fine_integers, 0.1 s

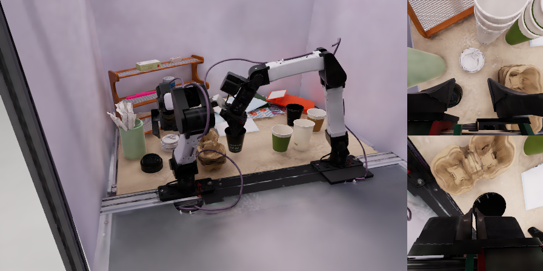R 140 85 143, 24 37 -90, 90 -44 6, 4. L 269 321 105, 69 -6 -72, -9 -100 0, 85. Camera -779 419 675, 85 -20 -49, -23 -97 -1
14048,8523,14283,-24415,-15511,-6028,362,26870,32097,10492,28786,-1306,11590,8520

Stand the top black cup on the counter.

14089,8333,14088,-24434,-15453,-6057,196,27425,32058,10379,28814,-1278,11616,8579
